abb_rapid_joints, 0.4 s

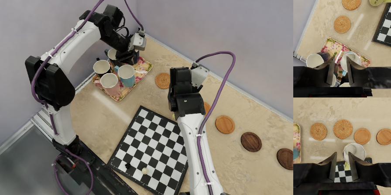R joints 44 140 142 -54 27 31, 462 60 159, 70 6 -71, 6 -100 -2, 35. L joints 13 118 113 -66 38 70, 463 337 178, 40 -54 -74, -87 -49 -11, 34. Camera 142 -1 762, 32 27 -91, 62 -78 -1
T_ROB_R: MoveAbsJ [43.9,139.7,142.5,-54.4,26.6,31.4], vmax, fine, tool0;
T_ROB_R: g_MoveTo 35.1;
T_ROB_L: MoveAbsJ [13.4,117.9,113.4,-66.3,37.8,69.7], vmax, fine, tool0;
T_ROB_L: g_MoveTo 34.4;

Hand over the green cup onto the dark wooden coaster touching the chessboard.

T_ROB_R: MoveAbsJ [43.9,139.8,142.5,-54.6,27.1,31.5], vmax, fine, tool0;
T_ROB_R: g_MoveTo 34.5;
T_ROB_L: MoveAbsJ [15.9,125.2,121.8,-78.4,43.5,80.4], vmax, fine, tool0;
T_ROB_L: g_MoveTo 35.0;
